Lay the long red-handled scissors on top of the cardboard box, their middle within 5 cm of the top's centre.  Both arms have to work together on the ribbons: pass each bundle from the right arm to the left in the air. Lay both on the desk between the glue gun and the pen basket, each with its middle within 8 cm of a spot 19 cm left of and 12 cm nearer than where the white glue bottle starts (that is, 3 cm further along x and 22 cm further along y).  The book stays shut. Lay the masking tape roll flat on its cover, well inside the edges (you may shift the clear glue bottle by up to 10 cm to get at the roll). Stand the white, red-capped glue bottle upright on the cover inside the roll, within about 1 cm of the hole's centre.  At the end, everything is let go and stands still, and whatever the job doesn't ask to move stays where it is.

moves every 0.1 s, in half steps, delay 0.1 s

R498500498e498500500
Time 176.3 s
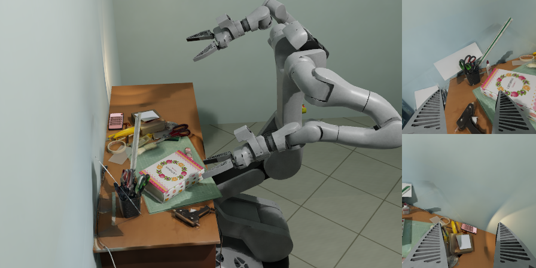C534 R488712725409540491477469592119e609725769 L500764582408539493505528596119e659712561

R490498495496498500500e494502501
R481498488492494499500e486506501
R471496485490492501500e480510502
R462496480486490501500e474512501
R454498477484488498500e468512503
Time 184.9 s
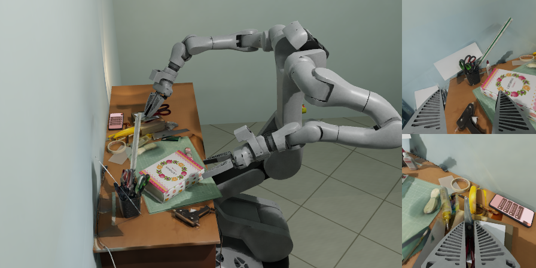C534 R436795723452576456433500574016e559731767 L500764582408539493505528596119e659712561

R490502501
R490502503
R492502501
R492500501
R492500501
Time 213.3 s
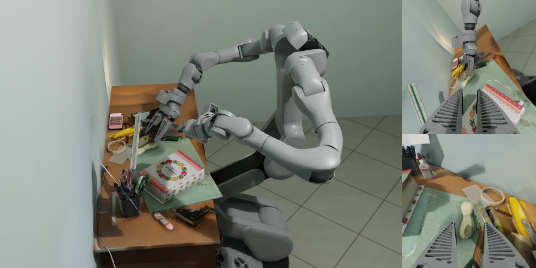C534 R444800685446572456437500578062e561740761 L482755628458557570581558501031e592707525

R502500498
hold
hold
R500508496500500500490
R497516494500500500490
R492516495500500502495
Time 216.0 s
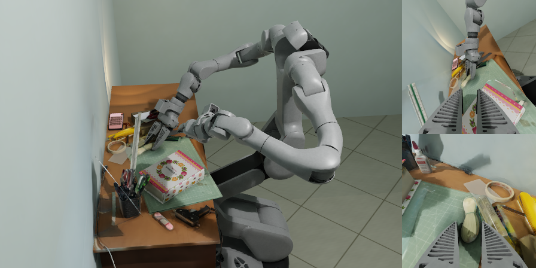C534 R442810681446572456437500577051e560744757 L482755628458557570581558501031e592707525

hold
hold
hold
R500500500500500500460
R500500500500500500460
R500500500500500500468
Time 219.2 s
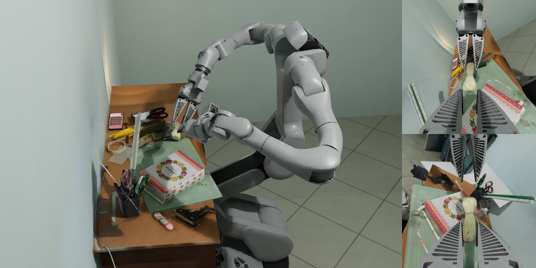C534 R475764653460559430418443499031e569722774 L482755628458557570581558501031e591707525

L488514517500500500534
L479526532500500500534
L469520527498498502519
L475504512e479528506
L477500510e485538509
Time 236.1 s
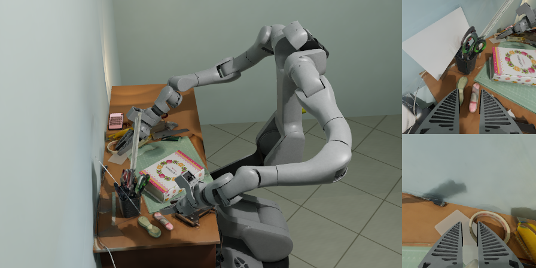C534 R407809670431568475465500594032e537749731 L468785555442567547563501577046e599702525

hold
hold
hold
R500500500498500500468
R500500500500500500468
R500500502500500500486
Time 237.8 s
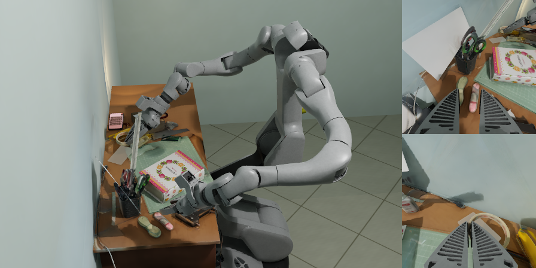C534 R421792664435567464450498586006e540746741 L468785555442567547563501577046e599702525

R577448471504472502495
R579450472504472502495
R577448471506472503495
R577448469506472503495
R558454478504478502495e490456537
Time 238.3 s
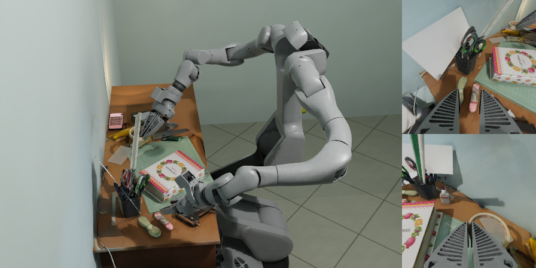C534 R440779655444567451430494572006e541740751 L468785555442567547563501577046e599702525

R544464484504484502495e489456533
R517476494502492502495
R502486496
R502496498
hold
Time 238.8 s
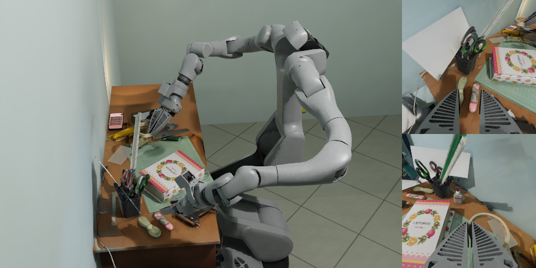C534 R447773653448568448424492565006e540734756 L468785555442567547563501577046e599702525

R502498496
R502498496
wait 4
R505502488e496502496
R518512462500494500495e491504489
R533522429502488502495e482506480
R548524404502484504495e474506473
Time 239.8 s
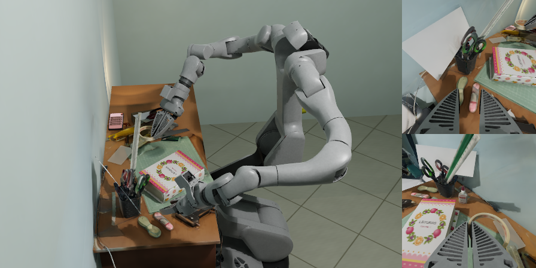C534 R452776647451568446422493562006e538734755 L468785555442567547563501577047e599702525

R561522391501480506495e471504469
R569522390501478506495e469502469
R574522399501478506495e469498471
R568518416501482506495e470494475
R554512439501486506495e476494480
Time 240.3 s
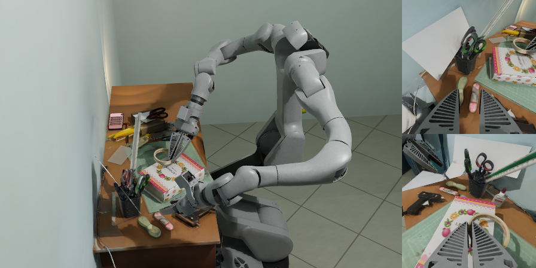C534 R472787622461569439412491546006e533735748 L468785555442567547563501577047e599702525

R528502465501492506495e483494486
R505496486e491496493
R494494497
R494498499
R496500500
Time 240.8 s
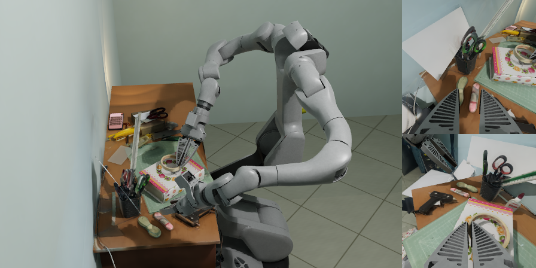C534 R478788615463569438410489541006e530734746 L468785555442567547563501577047e599702525

R496500502
R496500502
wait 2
R498504502
R500508502
R500512500
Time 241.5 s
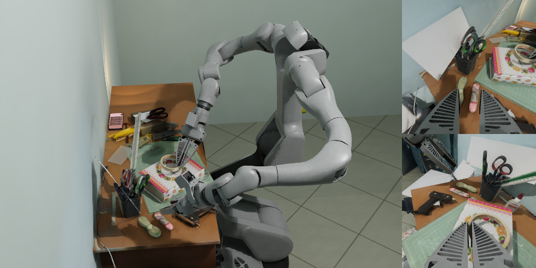C534 R477788615462569438410488541006e530734746 L468785555442567547563501577047e599702525

R502512500
R504512500
R504512500
R504514500
R504514500
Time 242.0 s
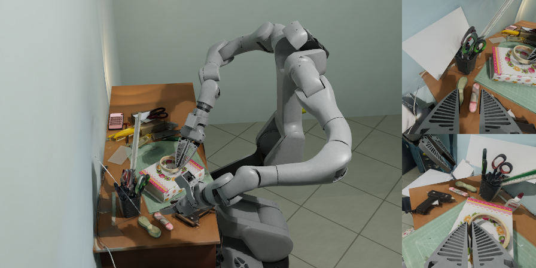C534 R477789615462568438410487542006e530735746 L468785555442567547563501577047e599702525

R504512500
R506512501
R506512501
R504514500
R504514500
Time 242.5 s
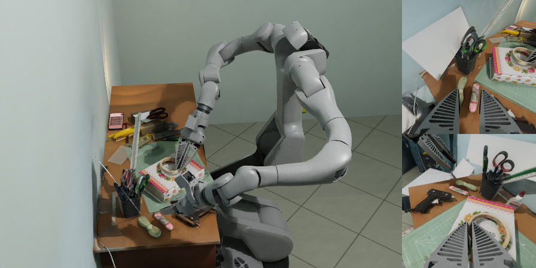C534 R477791615462568438410487542006e531735746 L468785555442567547563501577047e599702525

R504510500
R506506501
R504504500
R504504500
R504504500
R504504500
R502504500
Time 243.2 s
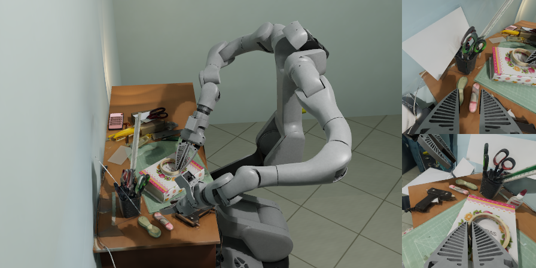C534 R477792615462569438410488542006e531736746 L468785555442567547563501577047e599702525

hold
hold
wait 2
R500500500500500500539
R500500500500500500539
R500500500500498500529
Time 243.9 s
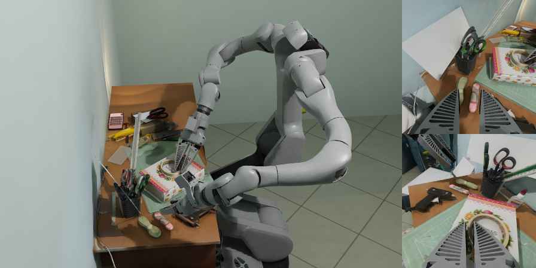C534 R477793615462569438410488541027e531736746 L468785555442567547563501577047e599702525

R500500500500498500506
hold
hold
hold
R498480500
R498462500
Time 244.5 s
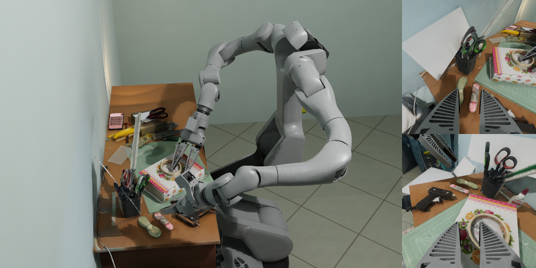C534 R478793615463569438409488541043e532735747 L468785555442567547563501577047e599702525

R485444515492504503500
R473438530483508504500
R467446545478510504500
R463454553473510505500
R469470547478510504500
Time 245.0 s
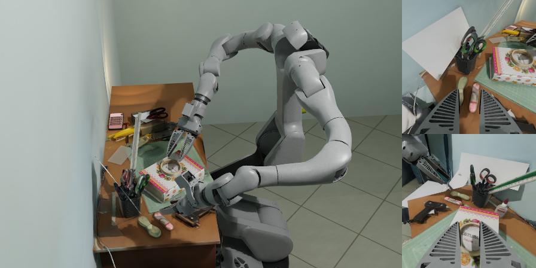C534 R471779620457559431412491547043e536731755 L468785555442567547563501577047e599702525

R478482538484508500500
R492490517492504499500
R497498508
hold
hold
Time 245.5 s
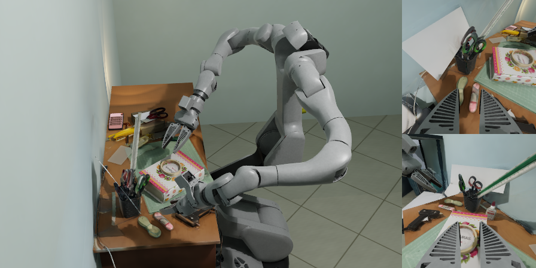C534 R467775626454552428414495551043e544727763 L468785555442567547563501577047e599702525

hold
R494500497e500504498
R471504491496502502500e495510489
R443510484492504501500e486520477
R420516476488504501500e479530466
R404518471486506501500e472536453
R403526468488506501500e469538445
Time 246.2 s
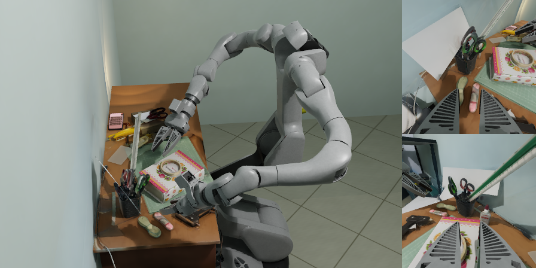C534 R454778624451547427416497555043e541731758 L468785555442567547563501577047e599702525

R405530465488504503500e468536439
R415532464490502503500e470534439
R427532465492500503500e474528439
R445528467494500501500e477524446
R461524472496498502500e484516456
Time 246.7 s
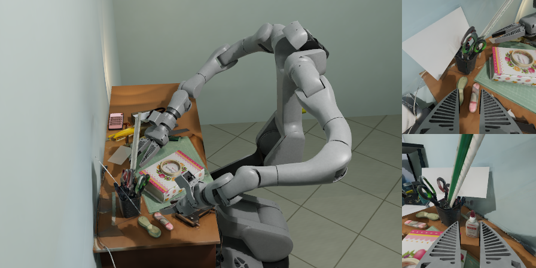C534 R433786617448540425418500557043e535739745 L468785555442567547563501577047e599702525

R478514480e489510473
R493504489e495504487
R501498494
R502498496
hold
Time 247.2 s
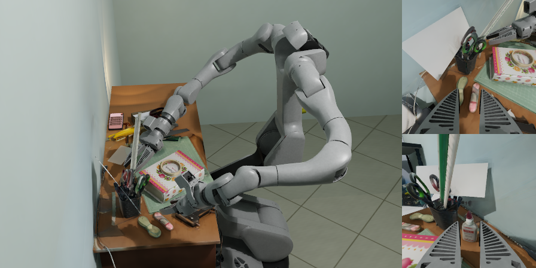C534 R429789614448538424418501557043e533741740 L468785555442567547563501577047e599702525

hold
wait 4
R495504491
R489506487
R487508485
R489508487
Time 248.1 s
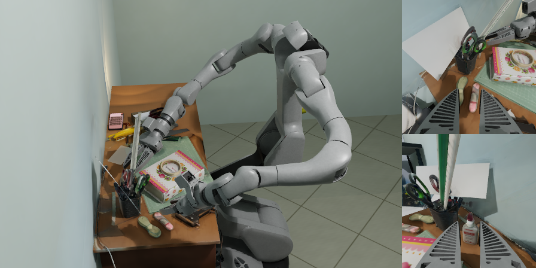C534 R428789612448538424417501556043e532742738 L468785555442567547563501577047e599702525

R491510487
R491508489
R495506489
R495506491
R495506491
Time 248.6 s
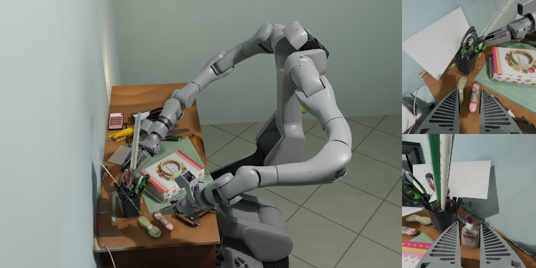C534 R426790609448538424417501556043e531743734 L468785555442567547563501577047e599702525

R495506491
R495504491
R495504493
R494504495
R496506496
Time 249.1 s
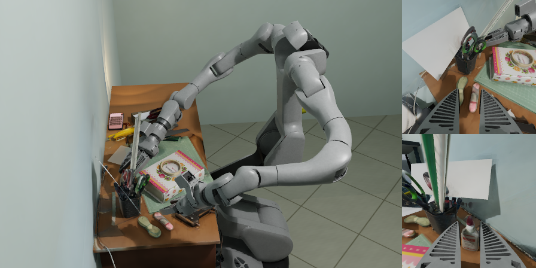C534 R424791607448538424417501556043e530743732 L468785555442567547563501577047e599702525

R497506494
R497506494
R497504494
R497504494
R497504494
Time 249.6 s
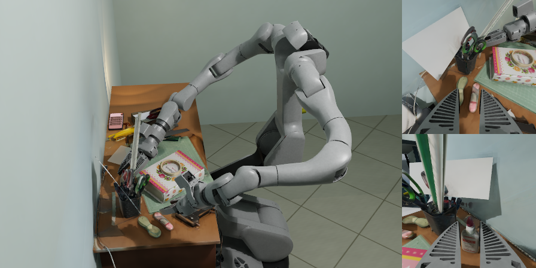C534 R424792606448538424417501556043e529743730 L468785555442567547563501577047e599702525

R495506493
R494506495
R498504498
hold
hold
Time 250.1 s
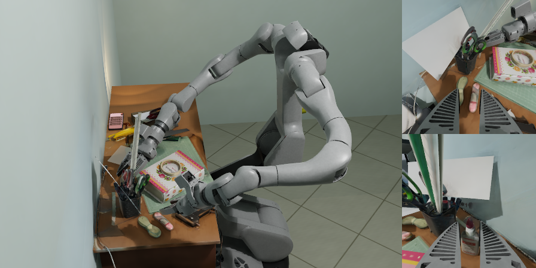C534 R423793605448538424417501556043e529744728 L468785555442567547563501577047e599702525

hold
R500502500500500500460
R500500500500502500460
R500502500500502500474
R500502500500500500475
R500504500500500500476
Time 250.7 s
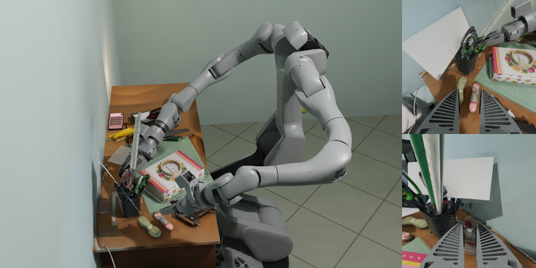C534 R423792605448538424418501557026e529744728 L468785555442567547563501577047e599702525

R500502500500500500476
R502494502
R502488504
R498476522500500502490
R492466539498502504490
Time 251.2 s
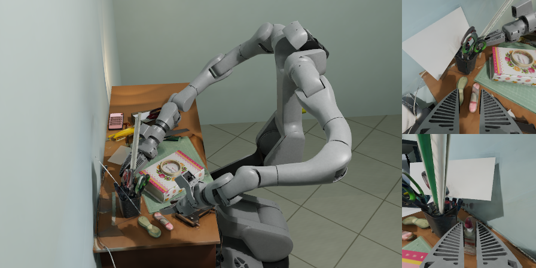C534 R424791605448538423417500556025e529743730 L468785555442567547563501577047e599702525

R489458555496502504490
R492460558494500503490
R496460560494500503490
R498462558496500504490
R523456554502500502490
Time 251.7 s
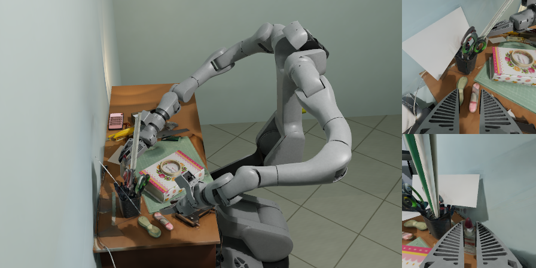C534 R422782617447533422417500556025e532740741 L468785555442567547563501577047e599702525

R543452550506500501490
R559452550510498501490
R565454551512498499490
R574450543510498501490
R581444536506498501490
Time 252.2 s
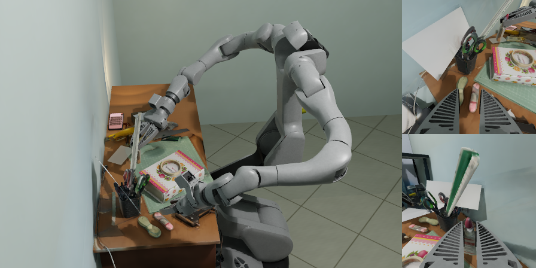C534 R435769627448537423416496554025e537731756 L468785555442567547563501577047e599702525

R584444520506498503490
R586446508506498505490
R567456490506496505490
R546468482506496505490
R521480488
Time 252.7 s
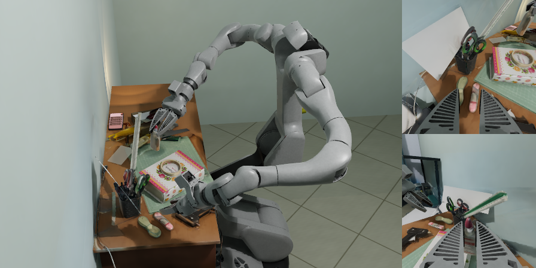C534 R455756629449539423415492552025e544722767 L468785555442567547563501577047e599702525

R504488498
R496496504
R496496502
R496496502
R496496502
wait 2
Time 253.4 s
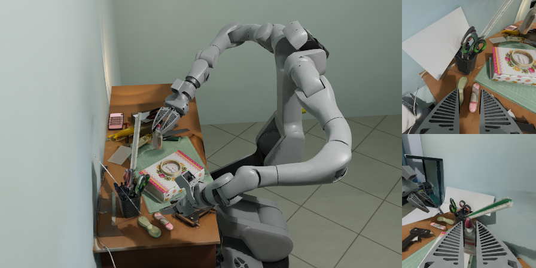C534 R456754628449539423415490551025e544722766 L468785555442567547563501577047e599702525

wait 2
R511512493e502510496
R537538473502496500490e510540485
R565568452504494500490e525572470
R582584446e542590462
R577572453498500496490e552586463
R555550471e545560474
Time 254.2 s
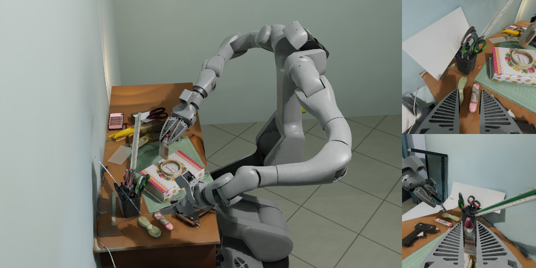C534 R465764620449539423414487550025e547733761 L468785555442567547563501577047e599702525

R531528487e523528488
R513512495
R504504498
R502502498
R502504500
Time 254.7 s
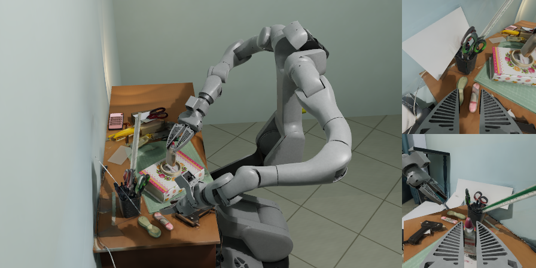C534 R470768618450539423414489550025e552739759 L468785555442567547563501577047e599702525

hold
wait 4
R500502500
R500506500
R500508500
R502510500
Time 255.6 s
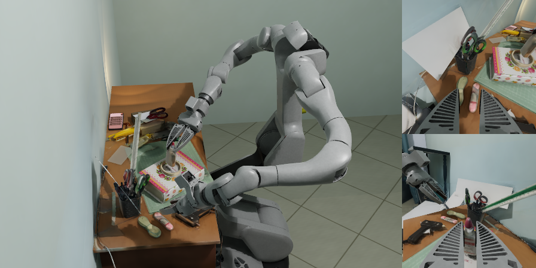C534 R470769618450539423414488550025e553739758 L468785555442567547563501577047e599702525

R502508498
R502508498
R502508498
R502510498
R502510498
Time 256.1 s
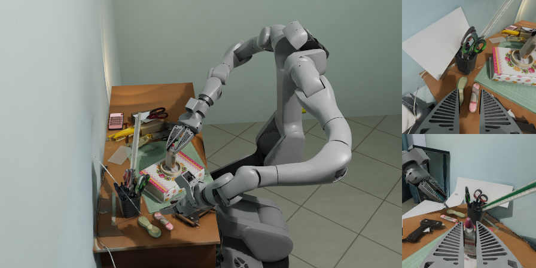C534 R470770618449539423414488550025e553740758 L468785555442567547563501577047e599702525

R502508498
R502506498
R502508498
R502510498
R502510500
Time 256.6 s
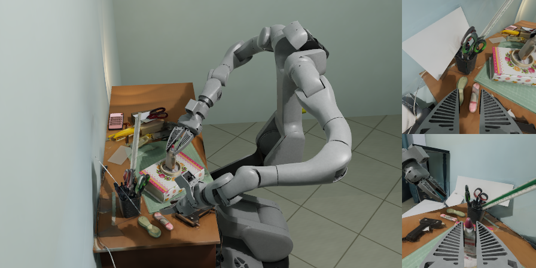C534 R470772618449539423414488550025e554740758 L468785555442567547563501577047e599702525

R502506498
R502508498
R500510500
R500510500
R502506498
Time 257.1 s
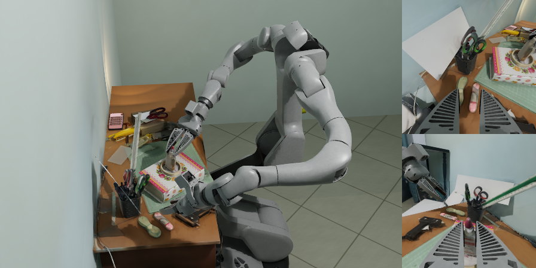C534 R469774618449539423414488550025e554740758 L468785555442567547563501577047e599702525

R502506498
R502508498
R502508498
R504504498
R502502498
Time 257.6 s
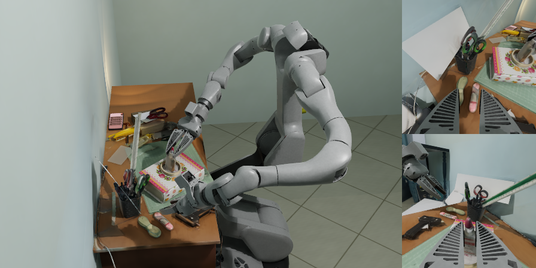C534 R469775618449539423414488550025e555741758 L468785555442567547563501577047e599702525

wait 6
R500500500500500500522
R500500500500500502522
R500500500500500502520
hold
hold
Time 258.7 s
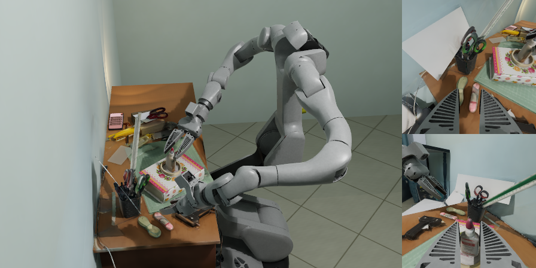C534 R470775618449538423414488550044e555741758 L468785555442567547563501577047e599702525

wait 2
R505492507
R509486513
R512470523
R513460533
R511448551
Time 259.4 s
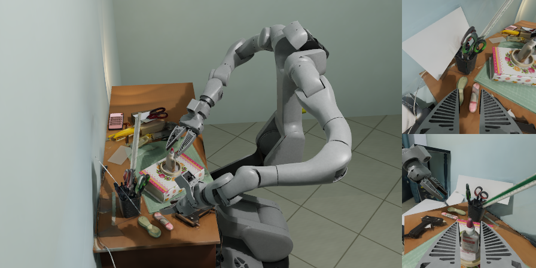C534 R472772621450539423414488550044e556736762 L468785555442567547563501577047e599702525

R508440565
R507438575
R509438577
R506452563
R503466549
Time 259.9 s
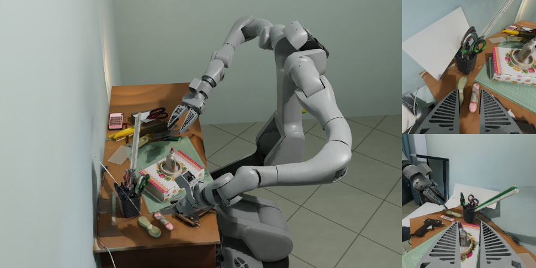C534 R472755637449537423415487550044e561715775 L468785555442567547563501577047e599702525

R519508528503500492500
R524528520503502488500e528496505
R523538508501500488500
R510518503
hold
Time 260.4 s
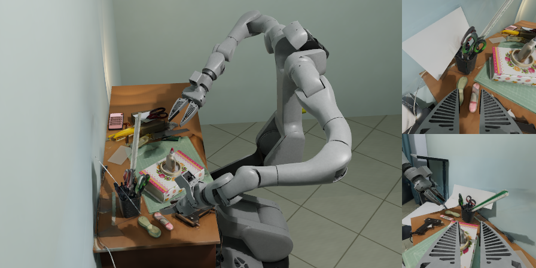C534 R474753641449539423414488550044e566711777 L468785555442567547563501577047e599702525

hold
hold
hold
hold
hold
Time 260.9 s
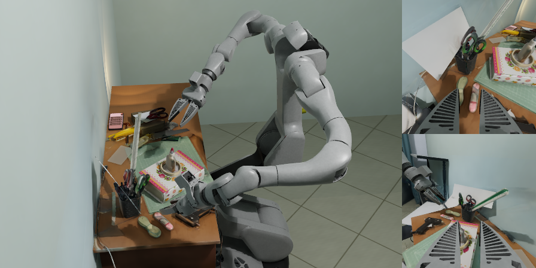C534 R474753642450539423414488550044e566711777 L468785555442567547563501577047e599702525

hold
hold
hold
hold
hold
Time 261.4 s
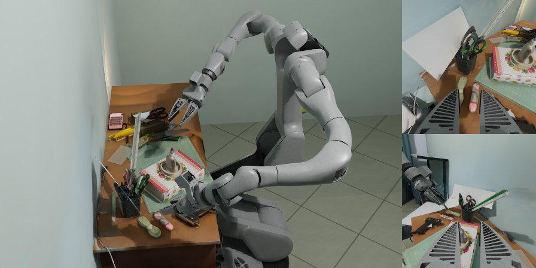C534 R474753642450539423414488550044e566711777 L468785555442567547563501577047e599702525

hold
hold
hold
